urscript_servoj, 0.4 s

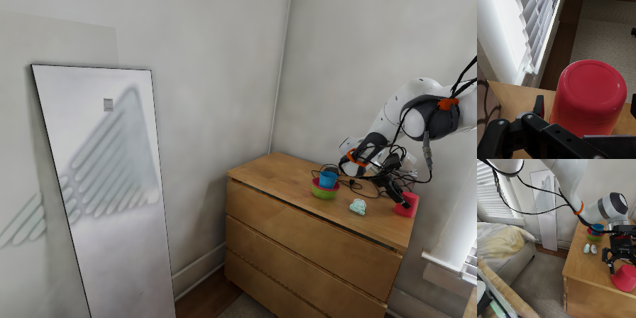R joints -20 59 -22 -78 -27 102 -47, 373 -495 48, -77 -31 -56, -39 92 1, 89. Camera 164 589 516, 71 -60 -36, -62 -78 7
servoj([-0.3414, 1.0286, -0.3925, -1.3627, -0.4685, 1.7722, -0.8280])
rq_move(0)

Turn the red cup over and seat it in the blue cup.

servoj([-0.3450, 1.0286, -0.3899, -1.3627, -0.4686, 1.7729, -0.8254])
rq_move(12)
